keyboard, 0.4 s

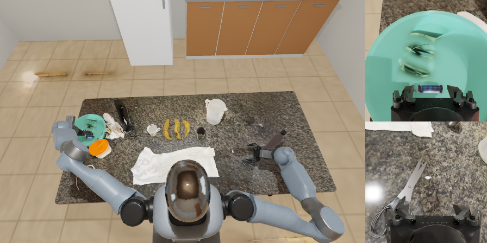R 428 1228 476, -38 84 39, 11 -38 92, 87. L -692 1226 614, 0 94 34, 100 0 1, 68. Camera 1280, -1 86 51, 100 1 0

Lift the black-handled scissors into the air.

R> d7 f10 s44 k14 e11 j11 x1 L> z2
